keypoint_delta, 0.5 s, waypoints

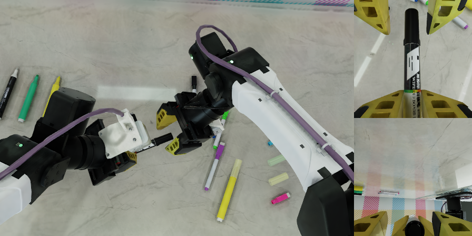R -19 661 207, -66 70 -28, 39 0 -92, 42. L -92 654 173, 55 80 22, 38 -1 -92, 15. Camera 755, 0 94 35, 100 0 0

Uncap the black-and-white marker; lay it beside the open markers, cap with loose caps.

R501501500516500461484501539 L500500501493501514504501487
